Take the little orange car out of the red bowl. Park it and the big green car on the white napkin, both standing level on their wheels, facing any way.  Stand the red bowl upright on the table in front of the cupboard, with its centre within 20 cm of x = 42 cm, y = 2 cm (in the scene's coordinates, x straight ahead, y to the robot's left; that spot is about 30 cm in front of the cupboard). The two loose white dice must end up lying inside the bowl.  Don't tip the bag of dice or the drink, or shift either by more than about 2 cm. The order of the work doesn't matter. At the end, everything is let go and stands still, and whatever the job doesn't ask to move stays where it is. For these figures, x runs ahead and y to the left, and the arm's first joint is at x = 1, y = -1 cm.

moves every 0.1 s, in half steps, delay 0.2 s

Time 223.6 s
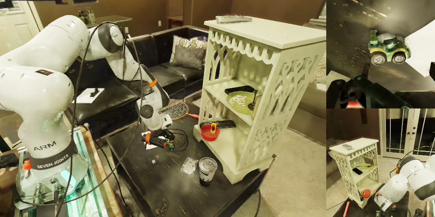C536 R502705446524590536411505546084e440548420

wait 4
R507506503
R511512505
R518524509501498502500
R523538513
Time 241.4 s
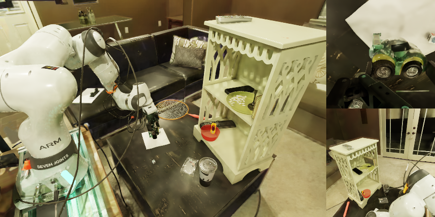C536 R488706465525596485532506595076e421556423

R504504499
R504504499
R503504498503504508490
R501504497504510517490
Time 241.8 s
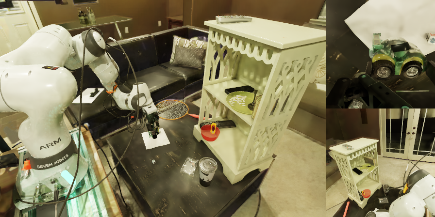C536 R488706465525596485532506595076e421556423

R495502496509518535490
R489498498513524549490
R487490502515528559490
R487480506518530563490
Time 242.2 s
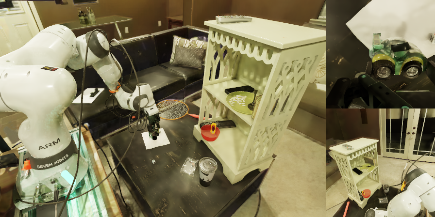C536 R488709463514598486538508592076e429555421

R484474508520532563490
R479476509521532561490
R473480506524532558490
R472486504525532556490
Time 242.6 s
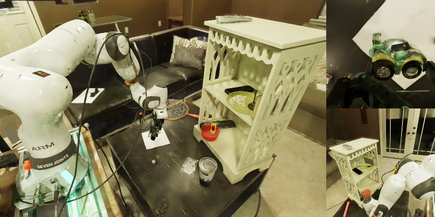C536 R488709462481598495550515585076e449552416

R471490503530532552490
R475494502532532548490
R478498500538534542490
R480504499542536537490
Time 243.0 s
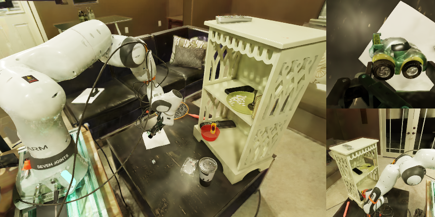C536 R485707462455588514559518578076e466553406

R479510497545536528490
R477512494546536522490
R473510489547536517490
R475510488547536512490e571548390
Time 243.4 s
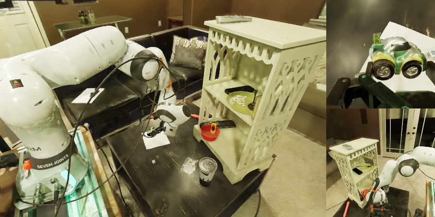C536 R485707463446573543571511570076e479557394

R476518485545536511490
R477528487542534508490
R478552488528526506490
R476572492515514504490
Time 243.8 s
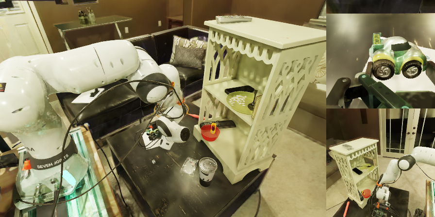C536 R484709462453554569582499557076e487566380

R476568504507506503490e474574508
R479560512e467558529
R480542513
R483528507494494502490
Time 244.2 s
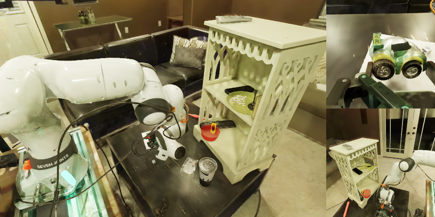C536 R483716460459547578587496549076e489576372

R482518502494494502490
R483514497492496503490
R481512493492496503490
R479514490493496504490
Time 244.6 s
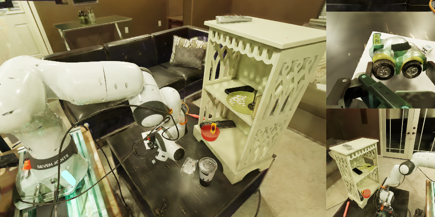C536 R483718462459546578587494549076e486579374

R478512493493496504490
R482508495493498504490
R492504498
hold
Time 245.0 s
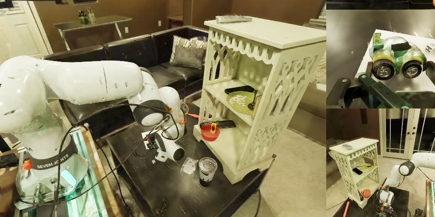C536 R481720461457548577586496551076e486579375

hold
R506498498
R503498498
hold
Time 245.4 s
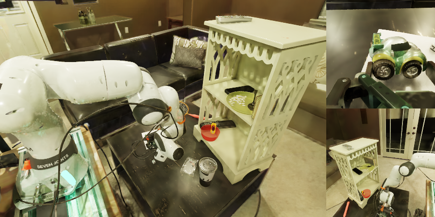C536 R481720461456548576586498551076e485579376

hold
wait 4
R502496499500500500514
R502496499500500500509
R500498500500500500509
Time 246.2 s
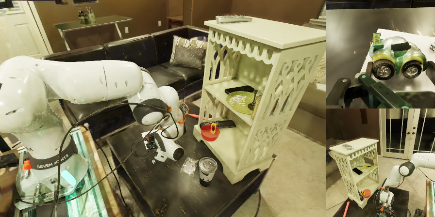C536 R481720461457548576586497551076e485579376

R499498498
R506490484e503482505
R513482470e510470501
R532462447499502498500
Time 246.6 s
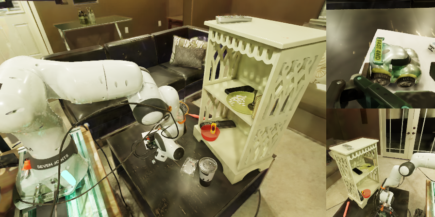C536 R481720461457548576586497550084e486578376

R545442434499502498500
R571418448493514497500
R591400464487524499500
R607390477479534497500
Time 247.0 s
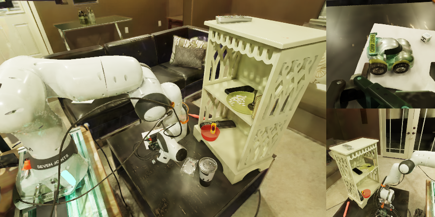C536 R489716454460551576588499547084e489571374

R614386484472540497500
R616388490472544497462
R616390495472546497462
R624404495481550496465
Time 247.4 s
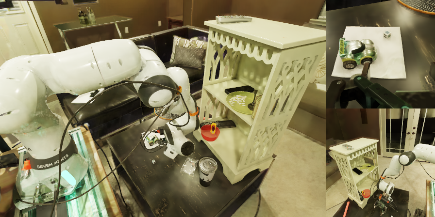C536 R510702451478560577596500527081e492556372

R631416495488554496475
R641434493498556494485
R649450493506558491494
R661464494513558487500
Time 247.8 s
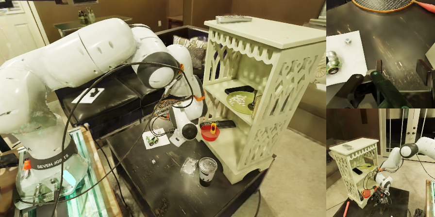C536 R530688451501567574600499499045e493543371

R671476497517560482500
R669490501520556480500
R663504507523554477500
R630514512520542480500
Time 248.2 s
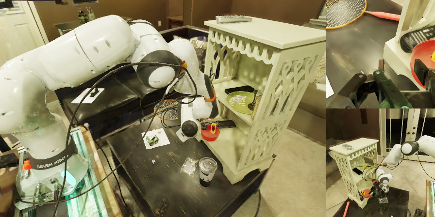C536 R557679448532560573593494464046e494544367

R600522513518530483500
R564524513511518488500
R541520511508508490500
R527514511504504492500
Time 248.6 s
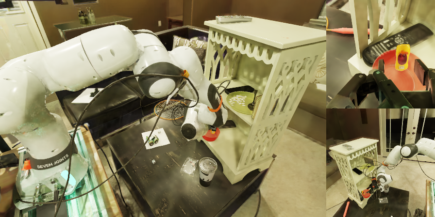C536 R568680448546554571586492450046e495548366

R520510513503502493500
R518508512503502493500
R515510512503502493500
R511512509501500494500
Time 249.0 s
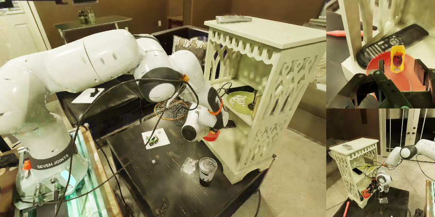C536 R571680449548552571585492449046e495552366

R508512504
R506508501
hold
hold
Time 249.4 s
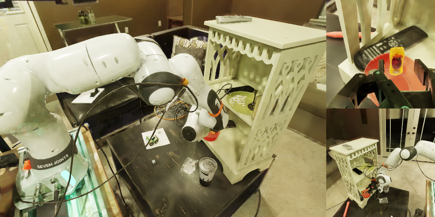C536 R572682449549551571585490448046e495554366

R498494501
R497494499
R497496499
R496496498
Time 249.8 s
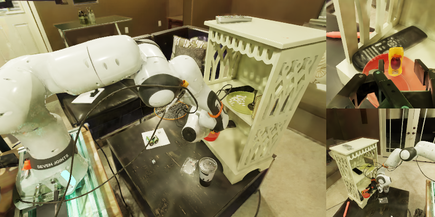C536 R572682450549551571585490448046e494555367

R496496498
R496496498
R496496498
R496496498
R511506519498502497500
R528516542494506494500
R539526556494506494500
R542540563492506496500
R536548555493506497500
R532552541496506501500
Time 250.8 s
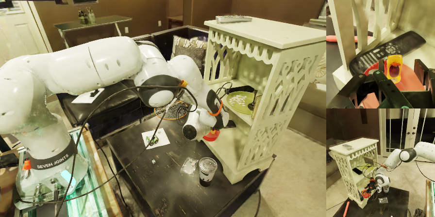C536 R576681455551550570584487448046e493558370

R527546523497506502500
R524538511497506502500
R519530504497504502500e474544534
R513524501e478530532
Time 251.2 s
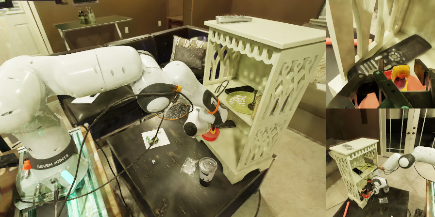C536 R579685460552550569584486447046e490566375

R508518504
R504512509
R501512509499502503460
R503512505499502503460
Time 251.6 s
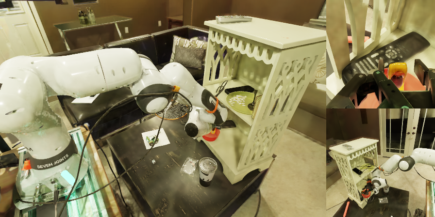C536 R580687460553551568583485447046e488569377

R503510501498502501460
R503506498498502501467
R502506496498502501471
R501506494498502501471
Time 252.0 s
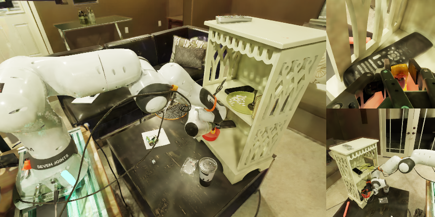C536 R580687461552551568583486447029e487570379

R492494484498502501471
R482482476e516442494
R465458454e529390478
R445432436
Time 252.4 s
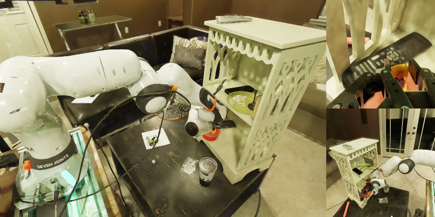C536 R581687460554551567582486445029e488567379

R432406423
R426384414
R429384422501494497490
R431392436502494496490
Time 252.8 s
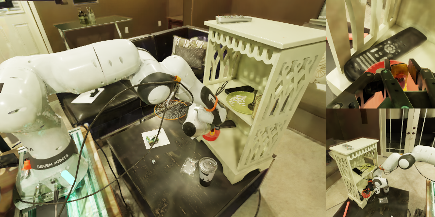C536 R577683453554553566582487444029e490558376

R439416459502494496490
R448436479504494495490
R458452494504494495490
R467460500503496493490
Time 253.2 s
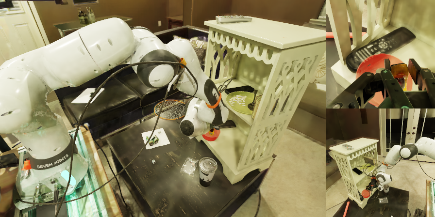C536 R572675445553554566582487445029e493543371

R475462502503496493490
R479462502504496492490
R478468500504496495490
R475482495
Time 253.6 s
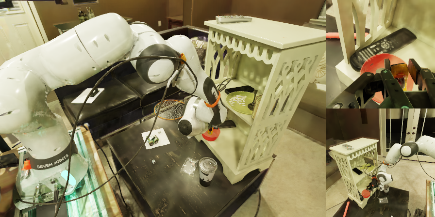C536 R571672446553552567582486445029e492540371

R470500491
R471514493
R477518498
R488516501
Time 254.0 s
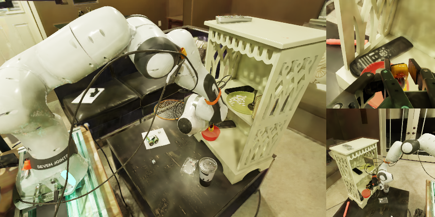C536 R569668445553551568583485446029e492536369

R498510504
R505506504
R507504503
R507504503
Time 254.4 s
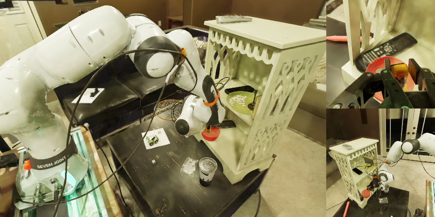C536 R567669445553551568583486446029e492536369

R507504503
R507504503
R507504503
R507506503
R504506502
R501508502
R500506500
hold
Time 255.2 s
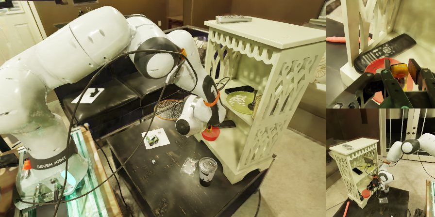C536 R568669445553551568583486446029e493537369

hold
hold
hold
hold
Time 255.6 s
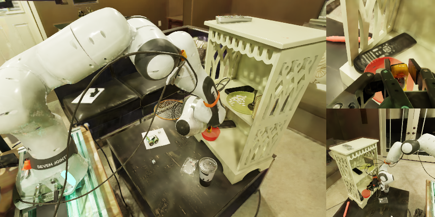C536 R568670445553550568583486446029e492537369

hold
R483500507493492497490
R467500512489482495490
R423500525476458485490
R382500535463438477490
R345496541453418469490
R322490543445408464490
R313488540443402461490
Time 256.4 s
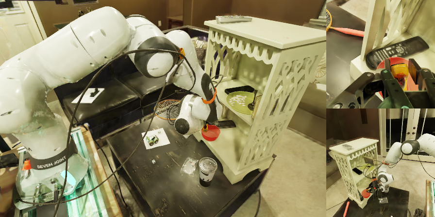C536 R553673453539557573592469476029e489534375

R312490538442400459490
R313504533444400458490
R318518530445400460490
R325538525446402462490
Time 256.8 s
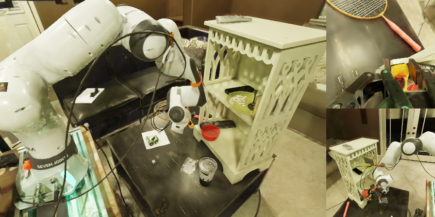C536 R526674462516571568582452531029e480529387

R334552524446404462490
R342570523448408462490
R352586524450410461490
R363604526453412462490
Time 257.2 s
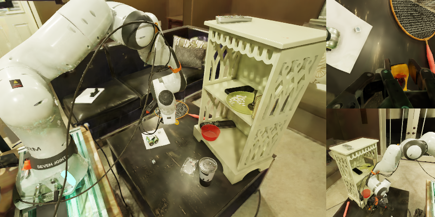C536 R499681469501586551548455575029e468530401

R373614529454414463490
R381618531455418465490
R418592525468442473490e382576569
R412592527467442472490e331580571
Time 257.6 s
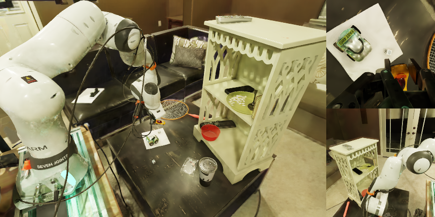C536 R481693473498594533509467594029e454538412

R425592524471448474490
R429598523473450477490
R453608512480466484490
R484616501487480492490
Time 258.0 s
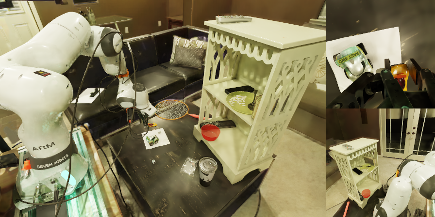C536 R466705478504598519480482596029e434549421

R509604492492490498490
R522586490494494502490
R524556493496496505490
R515532497496498505490
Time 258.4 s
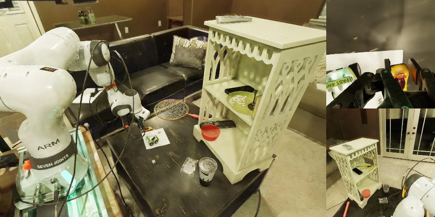C536 R463720478508599515471488595029e422562422

R506518498497498507490
R502510496497498507490
R502510492496498508490
R501512487494498506490
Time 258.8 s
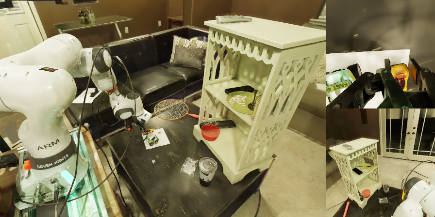C536 R464721479509598516471487595029e423567421

R503510486494500506490
R503508491
R501504494
hold
